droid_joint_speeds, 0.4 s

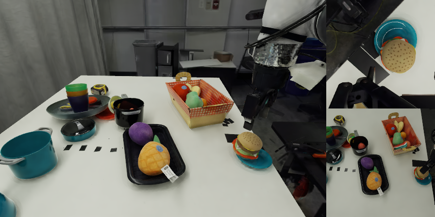R joints -18 -6 0 -164 1 159 26, 344 -107 117, 0 0 -100, 69 72 0, 88. Camera 566 340 399, 7 -87 -48, -100 -8 0

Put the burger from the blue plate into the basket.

[0.01, 0.35, 0.01, 0.11, 0.01, 0.24, 0.00, 0.00]
